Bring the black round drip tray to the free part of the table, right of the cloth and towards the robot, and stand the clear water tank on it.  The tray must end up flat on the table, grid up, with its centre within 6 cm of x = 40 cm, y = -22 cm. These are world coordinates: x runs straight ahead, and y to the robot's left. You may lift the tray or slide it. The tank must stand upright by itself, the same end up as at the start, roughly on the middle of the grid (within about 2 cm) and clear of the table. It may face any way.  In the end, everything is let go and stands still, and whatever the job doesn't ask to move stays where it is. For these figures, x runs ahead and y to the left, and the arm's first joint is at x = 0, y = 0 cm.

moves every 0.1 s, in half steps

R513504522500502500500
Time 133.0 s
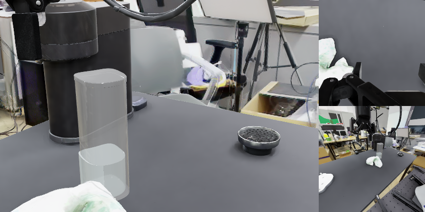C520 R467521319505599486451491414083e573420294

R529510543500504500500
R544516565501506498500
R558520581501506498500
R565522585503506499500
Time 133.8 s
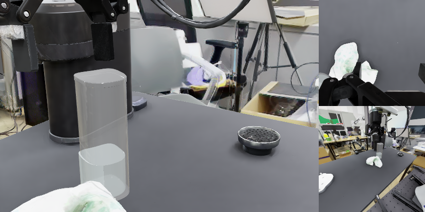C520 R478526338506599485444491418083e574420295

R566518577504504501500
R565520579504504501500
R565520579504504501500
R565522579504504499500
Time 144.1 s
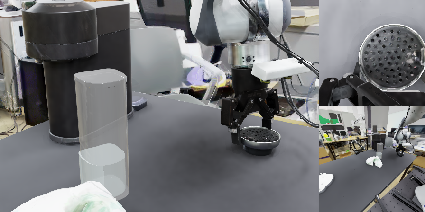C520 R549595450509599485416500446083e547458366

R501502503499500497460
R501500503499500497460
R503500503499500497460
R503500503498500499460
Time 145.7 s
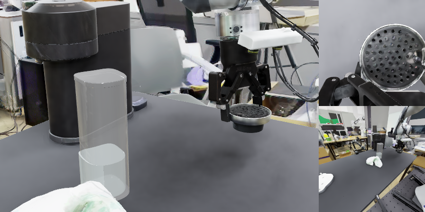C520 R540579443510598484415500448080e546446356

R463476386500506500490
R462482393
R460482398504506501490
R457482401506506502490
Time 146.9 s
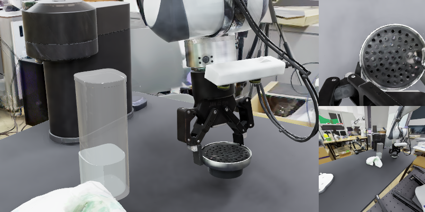C520 R525587411511598482412502453080e542438344

R488524481504502506490
R487520484506502506490
R484520486506502506490
R485518484504502508490
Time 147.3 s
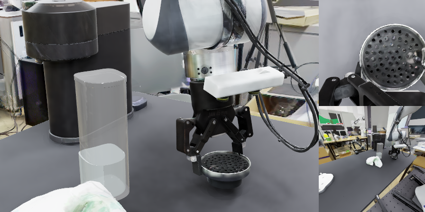C520 R525591410512598483412502453080e540440345

R487518484504502508490
R490516488504502508490
R491516490504502506490
R491512490504502508490
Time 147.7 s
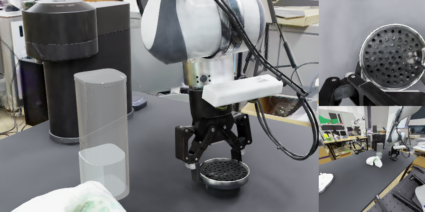C520 R524594409512598483412502453080e539441346

R490506492504502508490
R490502492504502508490
R489500494504502508490
R489500494504500508490
R489500494504500508490
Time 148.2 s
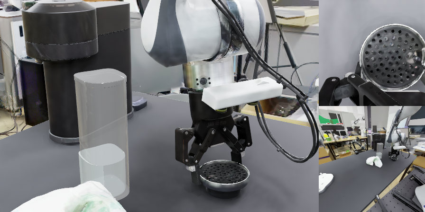C520 R524595409511598483412502453080e539442347

R489500494504500508490
R495498492502500505490
R497498490
R498498489
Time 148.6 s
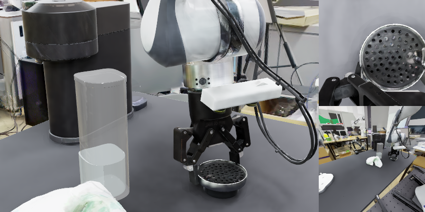C520 R523595410510598484411502454080e539442347

R498498489
R498498489
R500498489
R500498489
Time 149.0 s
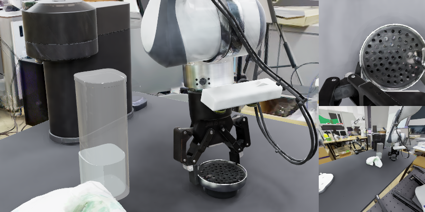C520 R523595410510598484411502454080e539442347

R500498489499498504514
R500498489
R500498489
R499498491
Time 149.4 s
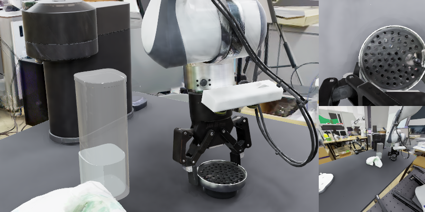C520 R523595409509598484411501454083e539442347

R499494496
R500492500
R500492500
R500492500
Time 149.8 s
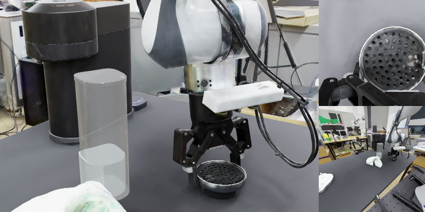C520 R523595408509598484412500453083e539441347

R500494500
R501496498
R495478509
R489460519
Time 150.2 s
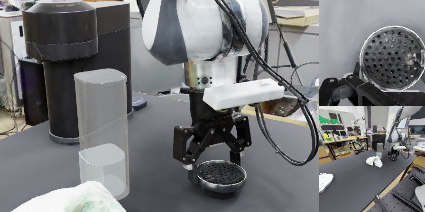C520 R523594409508598485412500453083e540440346

R482440525
R479428529499500497500
R470404517501496498500
R464386504503494497500
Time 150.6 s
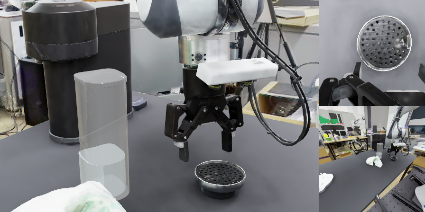C520 R518583412505599486412497452083e543436341

R458368491505492498500
R456356482508494496500
R456350475508494496500
R460350470508494496500
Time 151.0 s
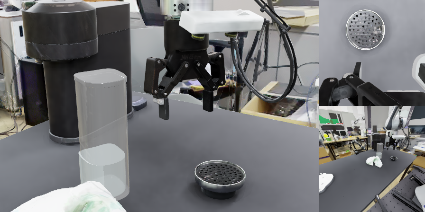C520 R509565411502599489415496448083e548429332

R460354470508494496500
R457360472508496496500
R448382475508496496500
R436402477508496496500
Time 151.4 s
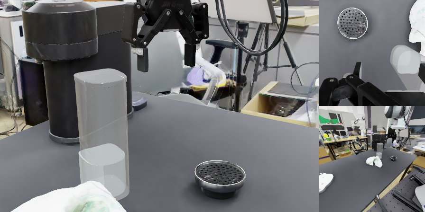C520 R499542406498600494418495443083e557423320

R427430484508498495500
R422452491506498494500
R447476500505500491500
R451490506503502491500
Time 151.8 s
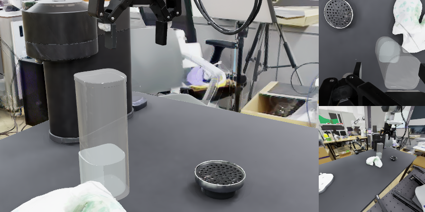C520 R488534402496600497420495440083e558422316

R455498511503502491500
R453500513503502491500
R458504515502504490500
R462508516502504490500
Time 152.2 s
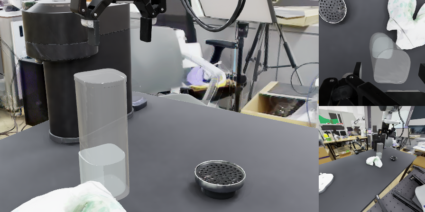C520 R482532401495600498421495439083e556422316

R466510517502504490500
R469510516502504490500
R471508515502504490500
R471508515503504491500
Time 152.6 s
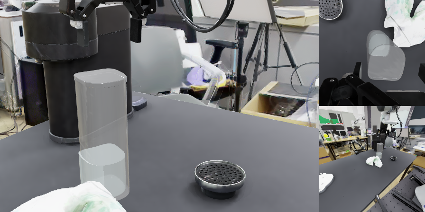C520 R479533401495600499422495438083e555423317

R473508516503504491500
R473508516503504491500
R475508516503504491500
R481510518503506491500
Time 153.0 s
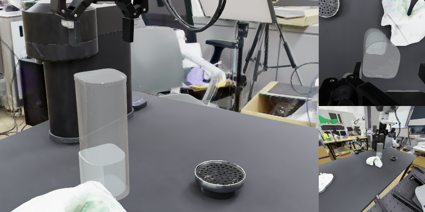C520 R476532400495600499422496438083e553423318

R487510519502506490500
R491510520502506490500
R493510519502506490500
R493508519502506490500
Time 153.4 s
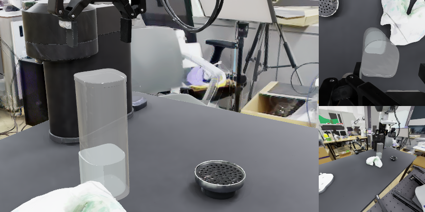C520 R475533401495600499422496438083e553423318

R494508517501504492500
R495508515501504492500
R496506511500502494500
R500504506
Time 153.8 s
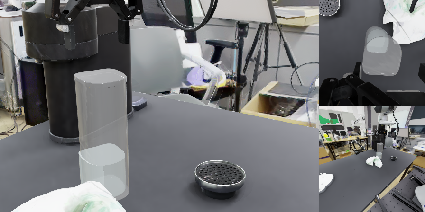C520 R474534402498600500421499439083e550424320

R503500503
R504498501
R504496499
R503496497
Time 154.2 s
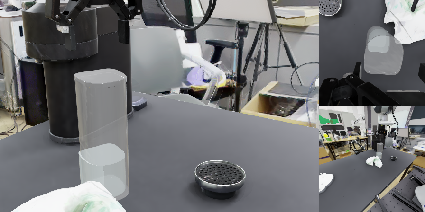C520 R474534403499600500420499440083e550425321

R501498496
R502498494
R501498496
R503498497
R503498497
R503498497
R503498497
R503498497
R503500497
R503502497
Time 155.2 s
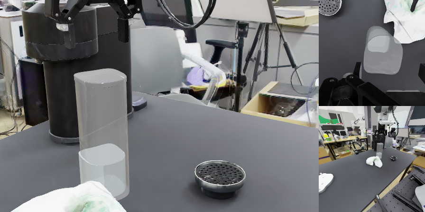C520 R474533403499600500420499439083e550425320

R503502497
R503502497
hold
hold
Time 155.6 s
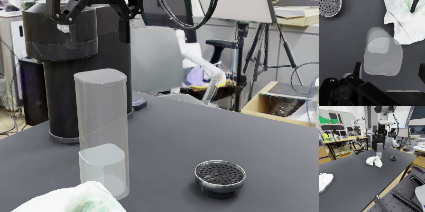C520 R474534403499600500420499439083e550425320

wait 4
R499516504502502501500
R501530504502504501500
R500540506502506501500
R497544509502508501500
